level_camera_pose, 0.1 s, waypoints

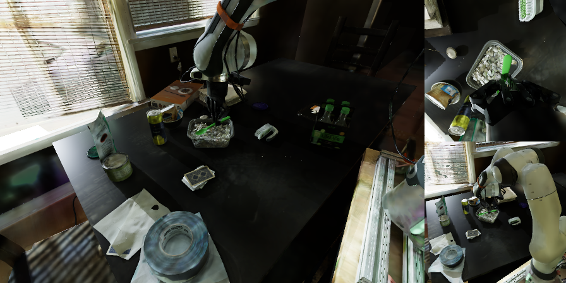R 4 418 682, -4 100 0, 55 2 -84, 16. Camera 530, -2 60 80, 100 3 0
R501604420496600500555502416016

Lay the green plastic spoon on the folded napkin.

R493604402495600498548501412000
